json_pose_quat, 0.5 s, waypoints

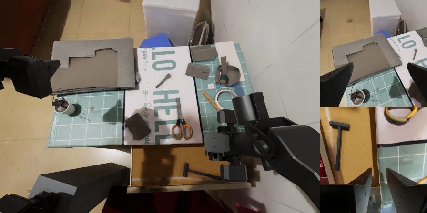R 322 -170 46, 5 8 -100, 97 22 7, 22. L 353 306 273, 76 0 -66, -2 -100 -2, 86. Camera 242 5 519, 30 9 -95, 26 -96 0
{"right": {"position": [0.322, -0.170, 0.046], "rotation": [0.007, -0.622, -0.781, -0.048], "gripper": 0.022}, "left": {"position": [0.353, 0.306, 0.273], "rotation": [0.006, -0.910, 0.012, -0.415], "gripper": 0.086}}

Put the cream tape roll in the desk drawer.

{"right": {"position": [0.366, -0.179, 0.076], "rotation": [-0.036, -0.590, -0.807, -0.020]}, "left": {"position": [0.353, 0.306, 0.272], "rotation": [0.005, -0.910, 0.013, -0.415]}}
